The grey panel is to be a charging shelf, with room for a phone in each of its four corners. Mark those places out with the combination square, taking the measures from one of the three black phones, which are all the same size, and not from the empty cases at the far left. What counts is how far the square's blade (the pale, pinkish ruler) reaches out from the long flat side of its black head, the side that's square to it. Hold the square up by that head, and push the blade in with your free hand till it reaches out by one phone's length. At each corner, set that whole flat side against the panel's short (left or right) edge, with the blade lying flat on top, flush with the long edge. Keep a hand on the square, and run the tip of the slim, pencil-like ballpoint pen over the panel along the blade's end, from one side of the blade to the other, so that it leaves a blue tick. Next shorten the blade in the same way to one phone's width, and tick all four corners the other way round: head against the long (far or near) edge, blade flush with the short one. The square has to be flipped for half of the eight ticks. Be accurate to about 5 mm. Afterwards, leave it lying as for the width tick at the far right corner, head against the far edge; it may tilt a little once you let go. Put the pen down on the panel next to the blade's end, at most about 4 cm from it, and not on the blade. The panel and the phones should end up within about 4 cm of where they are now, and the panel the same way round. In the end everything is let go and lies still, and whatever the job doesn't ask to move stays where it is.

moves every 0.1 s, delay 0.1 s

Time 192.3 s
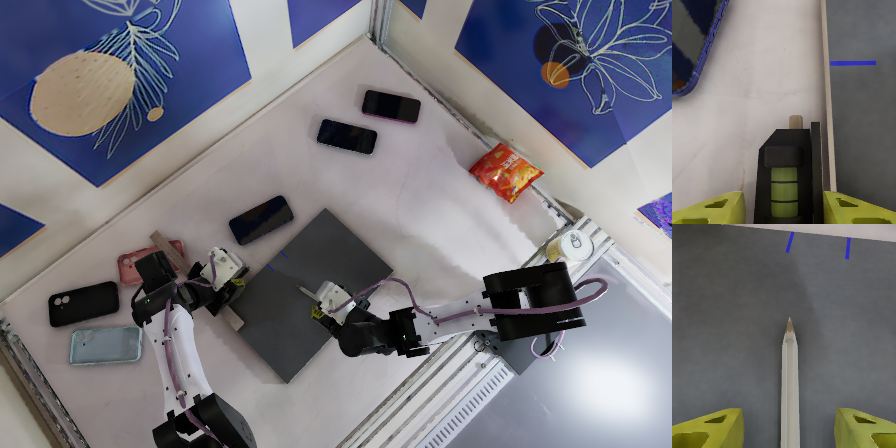C573 R493741282430554546555500584033 L447741296544578543570499429028

L500498501
L500498502
hold
hold
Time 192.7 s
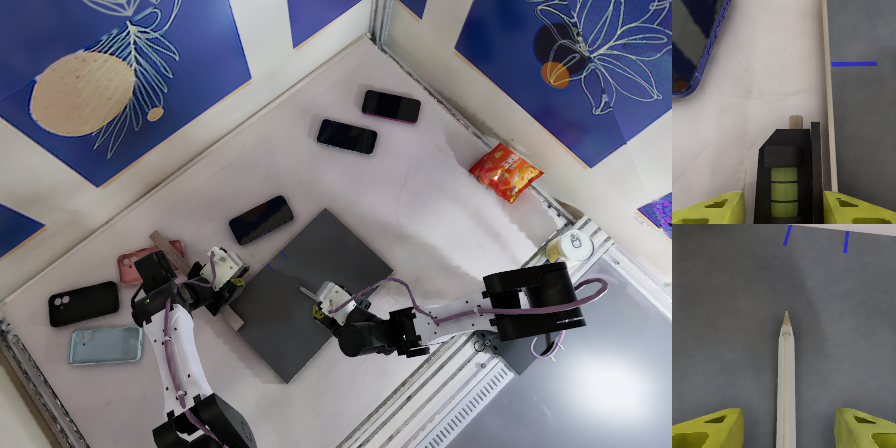C573 R493742282431555546555499584033 L447741296544578544570500429028

hold
R499498500 L501501499
R499498500
hold
R499501500 L500503498
R499503500 L500504498
R499508500 L501507498
R499511500 L501509498
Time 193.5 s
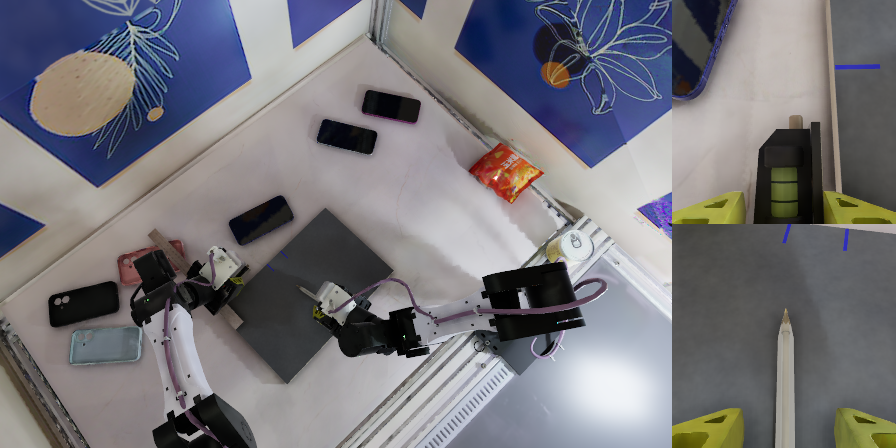C573 R493743282431556546555498584033 L446741296544578544570500429028

R498508499 L501510497
R497503499500500504500 L502511496498500500490
R497503499500500504500 L503513495
R498502499500500503500 L503513495497500499490
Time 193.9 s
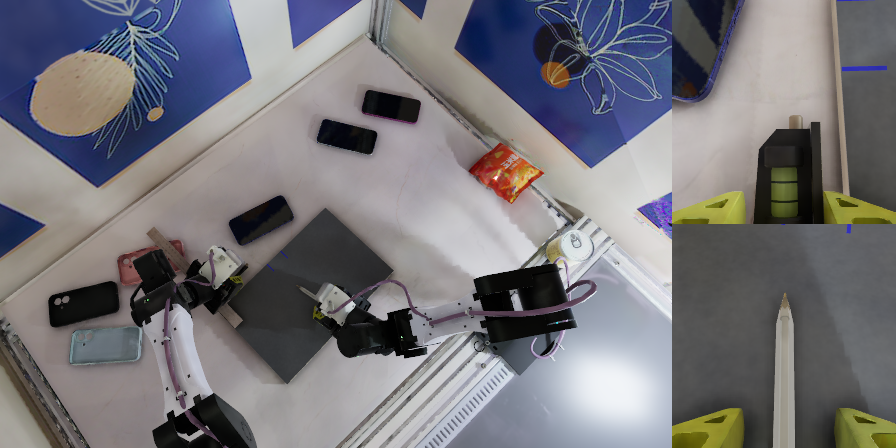C573 R493745282431556547555498584033 L446740297543578545570502429028

R499502499 L502513494497499499490
R500502500 L502512494497499500490
R500502500 L502511494
R500502499 L502510494
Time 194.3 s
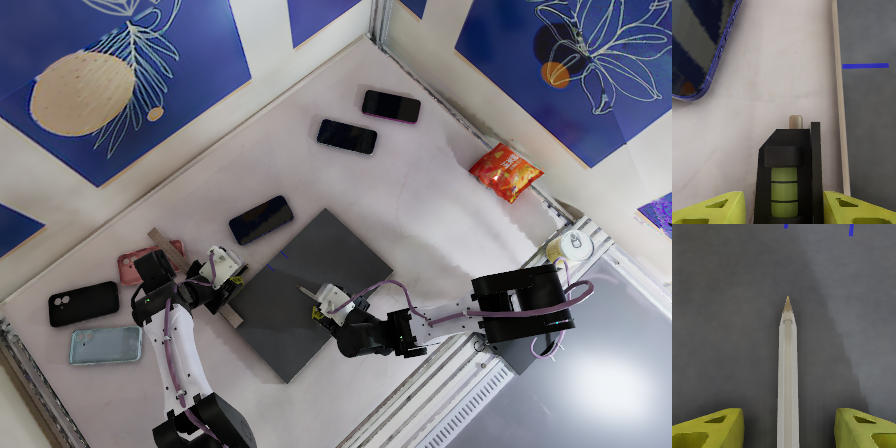C573 R493745282431555547555498584033 L446741297543578545570502429028

R501502500 L501509495
R501502500 L501506495
R501502500 L501503497
R501502500 L501502497
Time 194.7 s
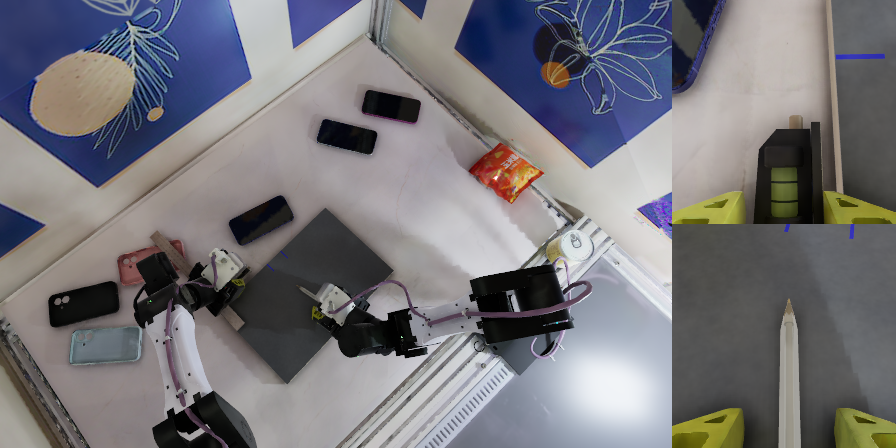C573 R492745282430554547555500583033 L447744296544579544570500429028

R502502499 L502500497
R502502500 L504498497
R502502500 L505498496
R502502500 L506498495
